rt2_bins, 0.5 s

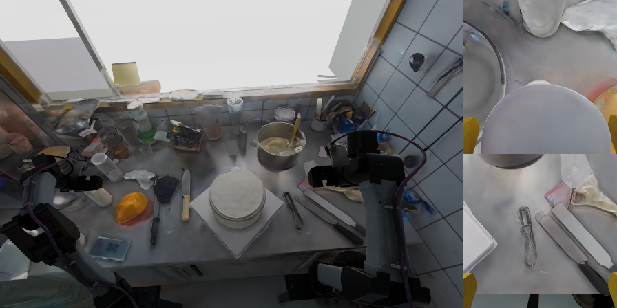R 267 -386 314, 47 1 -88, -1 -100 -1, 93. L 418 572 159, 45 -1 -90, 0 -100 1, 92. Camera -75 -54 880, 65 -2 -76, -7 -100 -3

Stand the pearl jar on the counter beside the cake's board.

0 128 128 128 128 128 128 0 127 130 128 128 128 128 1
